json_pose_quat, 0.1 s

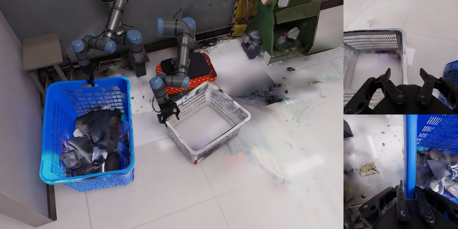R 323 -625 354, 17 2 -98, 95 -25 16, 26. L 799 -214 303, 50 16 -85, 25 -97 -3, 87. Camera 1612 -508 1650, -54 19 -82, 35 94 -1
{"right": {"position": [0.323, -0.625, 0.354], "rotation": [0.044, 0.788, 0.609, 0.076], "gripper": 0.026}, "left": {"position": [0.799, -0.214, 0.303], "rotation": [0.050, -0.955, -0.118, -0.268], "gripper": 0.087}}

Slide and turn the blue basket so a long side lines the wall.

{"right": {"position": [0.325, -0.633, 0.359], "rotation": [0.048, 0.786, 0.611, 0.080], "gripper": 0.000}, "left": {"rotation": [0.049, -0.955, -0.119, -0.268]}}
